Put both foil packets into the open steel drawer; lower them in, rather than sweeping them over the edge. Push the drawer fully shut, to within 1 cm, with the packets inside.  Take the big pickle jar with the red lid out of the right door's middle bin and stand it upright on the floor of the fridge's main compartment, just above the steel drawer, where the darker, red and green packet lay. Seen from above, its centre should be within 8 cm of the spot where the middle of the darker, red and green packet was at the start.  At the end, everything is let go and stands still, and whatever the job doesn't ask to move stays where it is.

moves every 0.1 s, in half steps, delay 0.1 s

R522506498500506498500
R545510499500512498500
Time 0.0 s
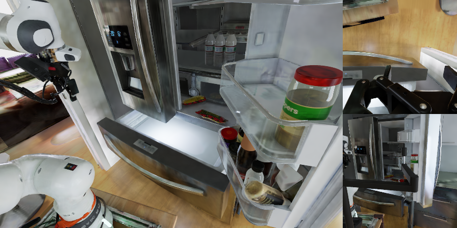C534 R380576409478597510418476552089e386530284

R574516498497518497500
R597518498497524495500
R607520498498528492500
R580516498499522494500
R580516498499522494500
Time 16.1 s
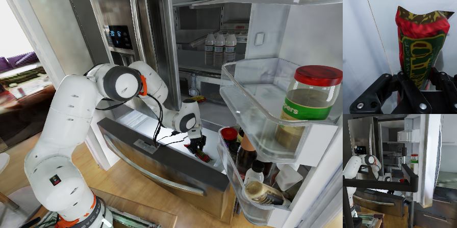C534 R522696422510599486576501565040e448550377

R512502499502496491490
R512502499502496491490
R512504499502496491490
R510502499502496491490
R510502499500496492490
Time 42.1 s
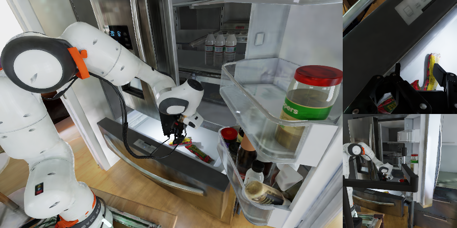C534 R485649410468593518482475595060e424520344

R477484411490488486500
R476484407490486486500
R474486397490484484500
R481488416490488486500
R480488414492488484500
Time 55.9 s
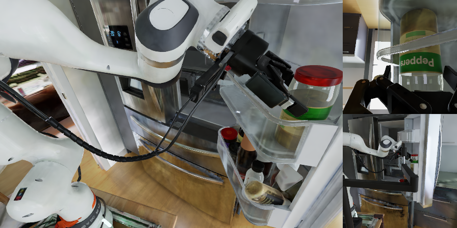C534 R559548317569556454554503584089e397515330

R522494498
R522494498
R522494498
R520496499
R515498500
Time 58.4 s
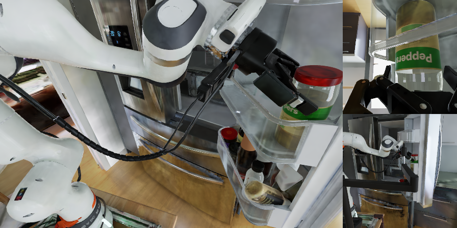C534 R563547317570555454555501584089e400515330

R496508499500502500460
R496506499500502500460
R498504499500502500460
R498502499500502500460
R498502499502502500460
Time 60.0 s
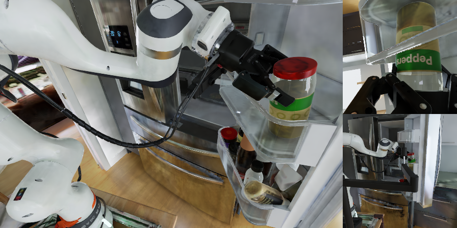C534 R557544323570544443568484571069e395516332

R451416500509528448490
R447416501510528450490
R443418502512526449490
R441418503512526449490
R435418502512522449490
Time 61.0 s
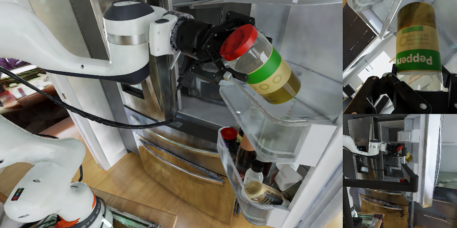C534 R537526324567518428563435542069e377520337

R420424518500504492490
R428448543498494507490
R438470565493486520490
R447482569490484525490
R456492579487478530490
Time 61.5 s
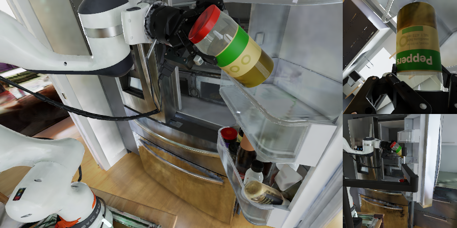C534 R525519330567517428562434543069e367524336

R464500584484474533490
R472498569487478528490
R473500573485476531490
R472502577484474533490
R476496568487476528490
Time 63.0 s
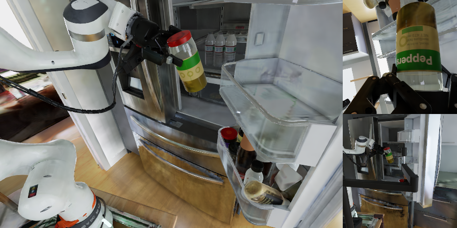C534 R511536368579541454557479580069e363525323

R510520596486468524490
R514522602487466522490
R517508584492472517490
R522508585493470514490
R527510588493468514490
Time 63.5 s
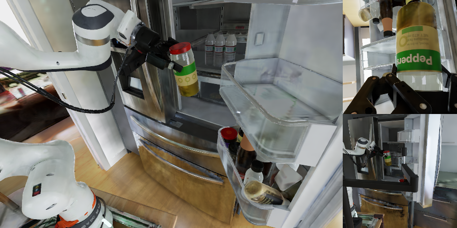C534 R510545380580547462547492588069e368523322

R529518598493464514490
R526512586495468512490
R530516587497468511490
R535520588496468509490
R538526591496466509490
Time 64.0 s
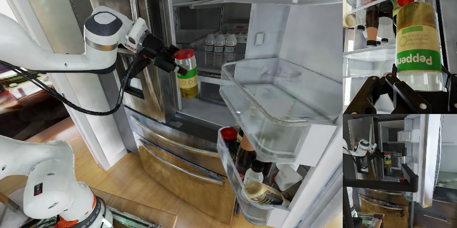C534 R512554392581551472533498594069e374521324

R534518578498470507490
R538520577497470505490
R543520578497468503490
R548524583496466501490
R543514572496470499490
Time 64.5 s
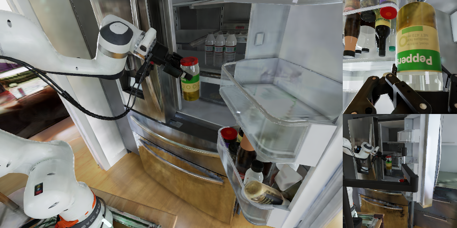C534 R516564404582555484520500598069e381518327

R547516573498470499490
R550518574500470498490
R555522579499468496490
R550514568501474496490
R553516569501474496490
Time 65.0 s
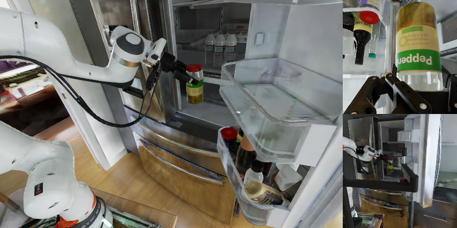C534 R521574414582557495504503600069e389516331

R556516574503474495490
R562518581505472495490
R558508572505476495490
R562510575505476497490
R564510581505474495490
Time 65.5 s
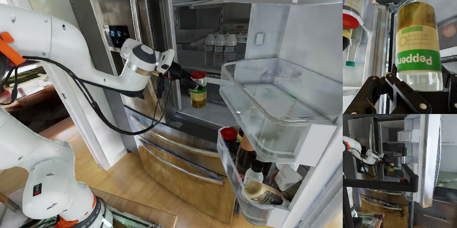C534 R526586423582557505491504600069e399516335

R568514588507472494490
R563506579507476494490
R563510579507476496490
R566512582507476496490
R568518588507474496490
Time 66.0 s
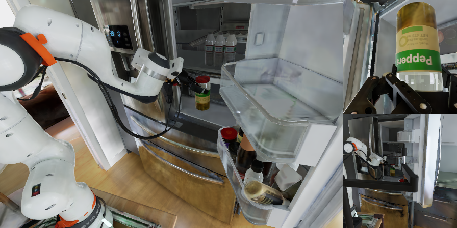C534 R532595432581557516478504597069e411517341

R563508577507478496490
R565516576507478496490
R567520576507478496490
R568526580509476496490
R561516571509480496490
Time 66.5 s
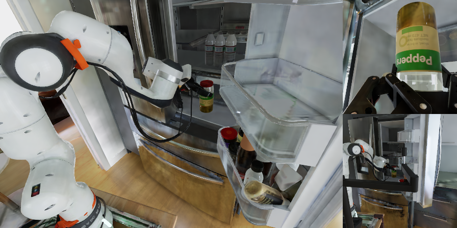C534 R538606442578557525467504594069e424520346

R562524565510484498490
R563530560507488496490
R562536558507490496490
R555528554507490496490
R550524549507492496490
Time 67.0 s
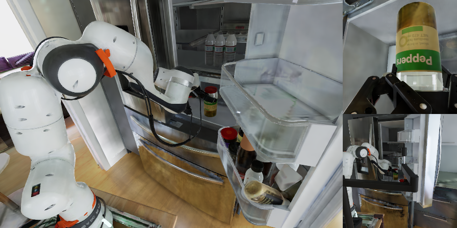C534 R544618447576557530461504592069e436526351

R546516542507494496490
R541510539507496496490
R538502534507496496490
R535496532507496494490
R532490529507498494490
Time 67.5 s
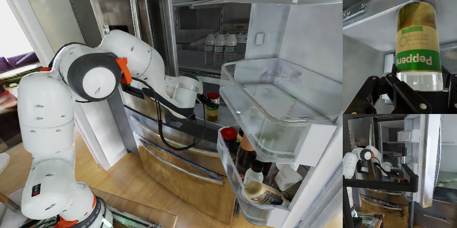C534 R547628450575558532459503591069e444531354

R529490526507498494490
R525496525505498495490
R522500523505498497490
R522506521
R521508519
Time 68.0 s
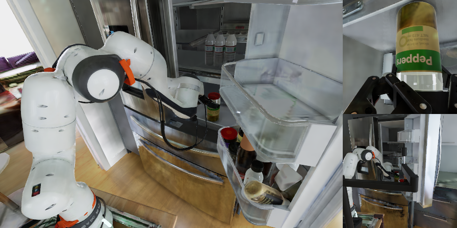C534 R549628451576556534458502591069e445532355

R519508520
R519508518
R517508518
R517508518
R515508517
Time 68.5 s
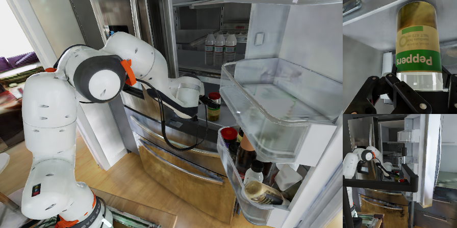C534 R550628452576555534458501591069e446533355

R511508512
R504508507
R499508502
R496508499
R495508497
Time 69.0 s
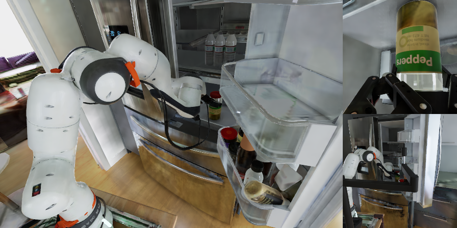C534 R552628454576554535458501591069e448535356

R495508497
R495508497
R498504499500500500520
R500498502500500500520
R486488495500502500520
R472474487500502500513
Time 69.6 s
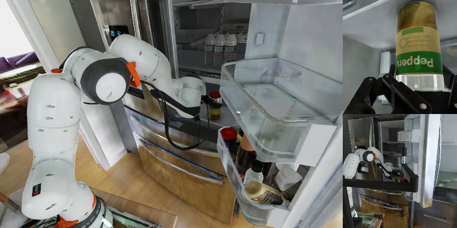C534 R552629454576555535458501591080e448535356

R457452476500500500500
R441438463
R421424450497494505500
R402416440496488509500
R401418435493482512500
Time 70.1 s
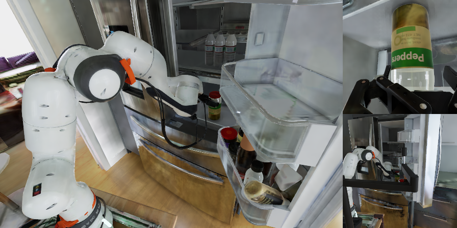C534 R546626455575555537456500590089e444532355

R405422427491478513500
R430442435490484509500
R451460446493490506500
R465474461495496503500
R472482470
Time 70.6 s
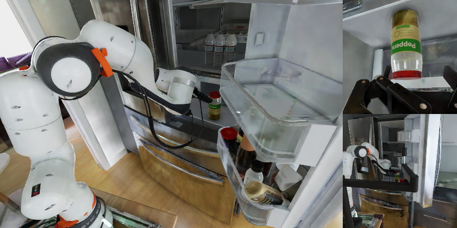C534 R536617449568560542447500585089e435525349

R477482475
R480480476
R484478477
R489482480
R493488487
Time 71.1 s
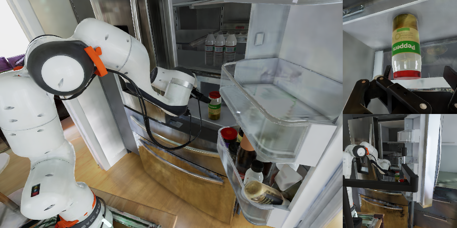C534 R533616447567562542446500584089e432523348

R497496495
hold
R503504503
R503504505
R503504505
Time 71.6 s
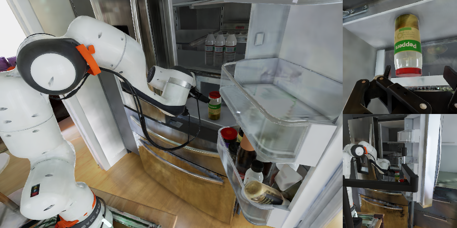C534 R532614445567562542447501585089e430522346

R503504505
R503504505
R503504505
R503504505
R503502505
R503502505
R505500505
R506498507
R503496505
R503498505
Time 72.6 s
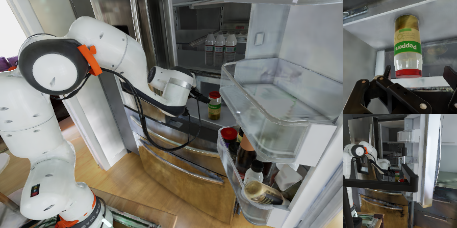C534 R533615445567562542447501585089e430522347

hold
hold
hold
hold
hold
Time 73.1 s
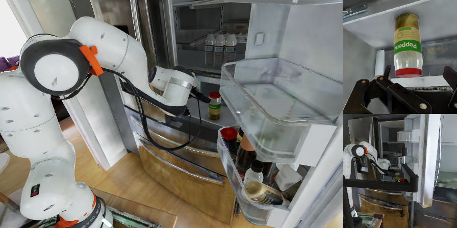C534 R533615445567562542447500585089e431523347

hold
hold
hold
hold
hold
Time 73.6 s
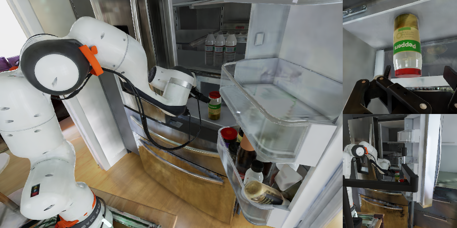C534 R533615446567562542446500584089e431523347

hold
hold
hold
hold
hold
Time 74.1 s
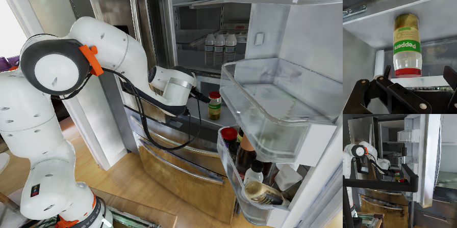C534 R533615446567562542446500584089e431523347

done
